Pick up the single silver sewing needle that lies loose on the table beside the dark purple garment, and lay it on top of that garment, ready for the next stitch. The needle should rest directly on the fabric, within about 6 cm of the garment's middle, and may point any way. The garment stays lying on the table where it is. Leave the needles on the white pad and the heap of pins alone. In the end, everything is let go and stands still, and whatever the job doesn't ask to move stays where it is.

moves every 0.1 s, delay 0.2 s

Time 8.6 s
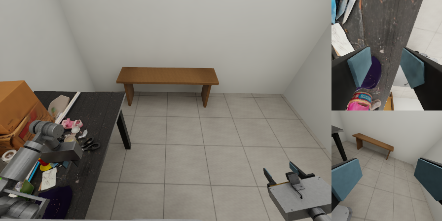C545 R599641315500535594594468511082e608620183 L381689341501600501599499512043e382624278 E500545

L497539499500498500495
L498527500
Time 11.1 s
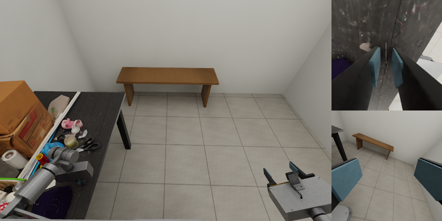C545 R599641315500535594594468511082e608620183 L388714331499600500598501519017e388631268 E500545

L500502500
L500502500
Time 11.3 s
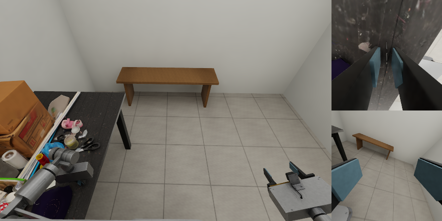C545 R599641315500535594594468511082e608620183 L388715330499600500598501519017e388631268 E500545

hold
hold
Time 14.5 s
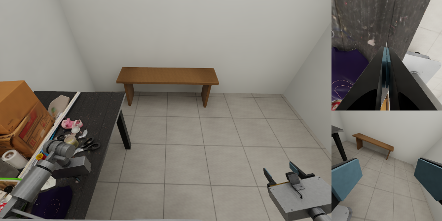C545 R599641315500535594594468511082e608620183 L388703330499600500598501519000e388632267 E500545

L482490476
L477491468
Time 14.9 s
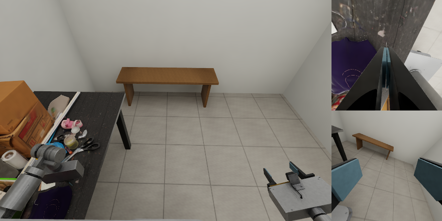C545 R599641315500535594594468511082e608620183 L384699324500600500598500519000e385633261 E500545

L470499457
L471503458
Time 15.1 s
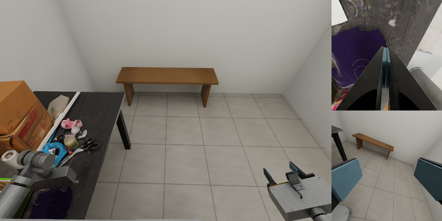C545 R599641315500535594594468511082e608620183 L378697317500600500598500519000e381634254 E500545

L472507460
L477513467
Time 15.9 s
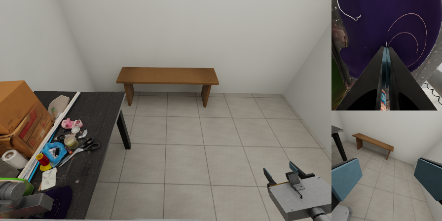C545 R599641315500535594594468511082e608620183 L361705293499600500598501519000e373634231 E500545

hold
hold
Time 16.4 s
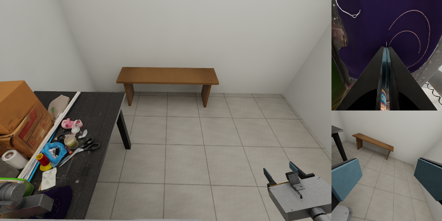C545 R599641315500535594594468511082e608620183 L361706292499600500598501519000e373634230 E500545

L500500500500500500507
hold
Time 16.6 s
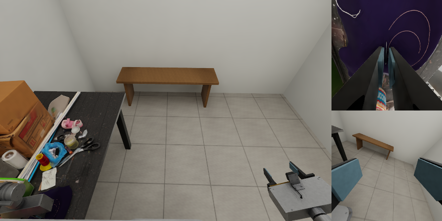C545 R599641315500535594594468511082e608620183 L361706292499600500598501519010e373634230 E500545

hold
hold
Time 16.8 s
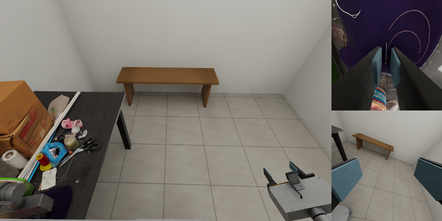C545 R599641315500535594594468511082e608620183 L361706292499600500598501519013e373634230 E500545

L500497500
L500495500
L500487500500500500512
L500481500500500500512
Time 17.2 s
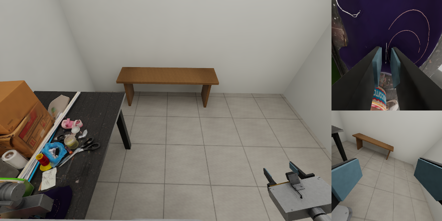C545 R599641315500535594594468511082e608620183 L361705292499600500598501519013e373634230 E500545

L499477501501500500515
L500476501501500500510
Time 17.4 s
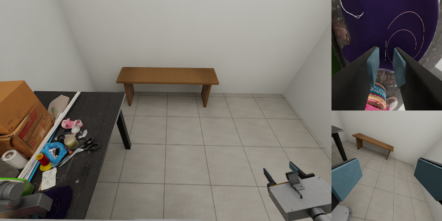C545 R599641315500535594594468511082e608620183 L361702292499600500598501519023e373634230 E500545

L500482501500499500508
L499488501
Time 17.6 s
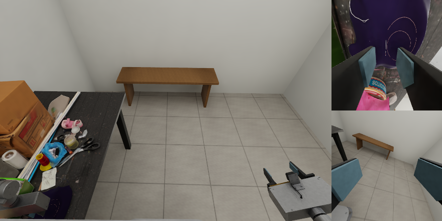C545 R599641315500535594594468511082e608620183 L361697292500600500598500519033e372633231 E500545

L499495501
Le504502501
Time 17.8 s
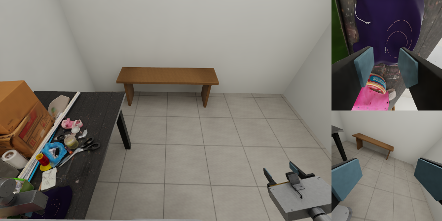C545 R599641315500535594594468511082e608620183 L361694292500600500598500519038e372633231 E500545

hold
hold
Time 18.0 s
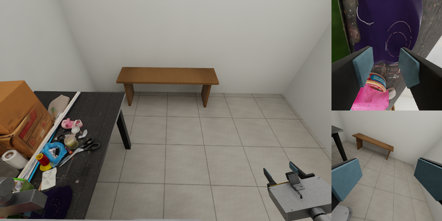C545 R599641315500535594594468511082e608620183 L361693292500600500598500519039e371633232 E500545

hold
hold
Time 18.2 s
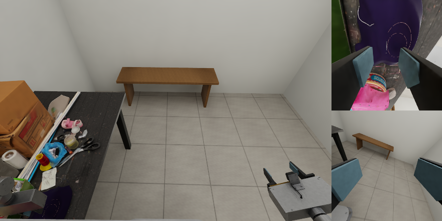C545 R599641315500535594594468511082e608620183 L361693293499600500598501519039e372633232 E500545

hold
hold
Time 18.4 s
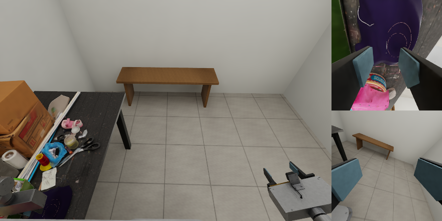C545 R599641315500535594594468511082e608620183 L361693293499600500598501519039e372633232 E500545

hold
hold
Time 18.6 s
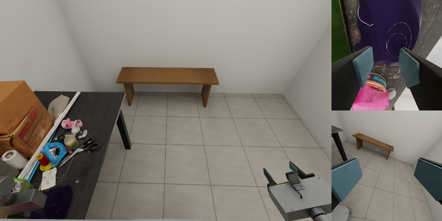C545 R599641315500535594594468511082e608620183 L361693293499600500598501519039e372633232 E500545

hold
hold
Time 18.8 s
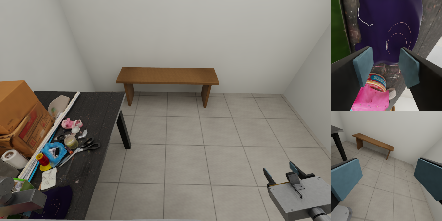C545 R599641315500535594594468511082e608620183 L361693293499600500598501519039e372633232 E500545

hold
hold
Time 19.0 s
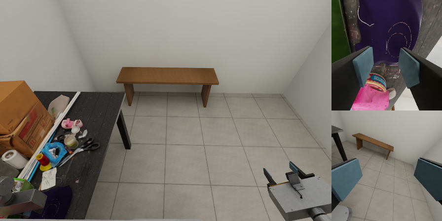C545 R599641315500535594594468511082e608620183 L361693293499600500598501519039e372633232 E500545

hold
hold
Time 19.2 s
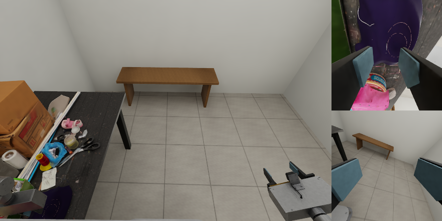C545 R599641315500535594594468511082e608620183 L361693293499600500598501519039e372633232 E500545

done
